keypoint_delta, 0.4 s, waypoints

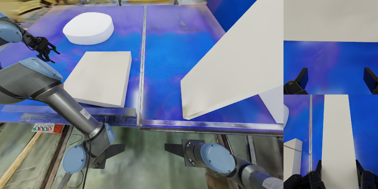R 549 100 329, -28 72 64, 89 44 -12, 51. L -732 507 625, 18 98 12, -16 15 -98, 87. Camera 749, -2 88 47, 100 3 0

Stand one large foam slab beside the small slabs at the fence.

R615509486585545485520491496 L500500500499500496501499504
